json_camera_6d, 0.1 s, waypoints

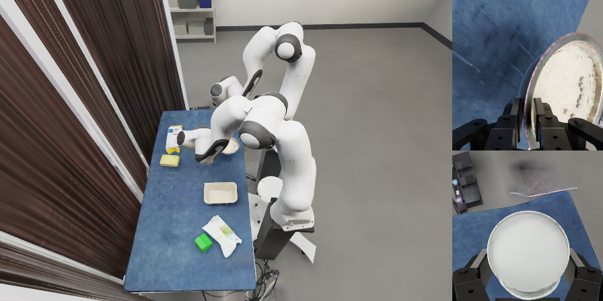R -10 -300 1484, 13 7 99, 97 17 -14, 59. L -36 -2 1289, 54 17 82, 61 -75 -25, 11. Camera 1116, -1 -62 -78
{"right": {"position": [-0.010, -0.300, 1.484], "rotation": [0.182, -0.982, 0.050, 0.974, 0.174, -0.143], "gripper": 0.059}, "left": {"position": [-0.036, -0.002, 1.289], "rotation": [-0.570, -0.643, 0.511, 0.615, -0.747, -0.254], "gripper": 0.011}}

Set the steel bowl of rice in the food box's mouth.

{"right": {"position": [-0.010, -0.300, 1.484], "rotation": [0.182, -0.982, 0.053, 0.974, 0.173, -0.144], "gripper": 0.059}, "left": {"position": [-0.059, 0.071, 1.222], "rotation": [-0.366, -0.728, 0.580, 0.697, -0.627, -0.348], "gripper": 0.000}}
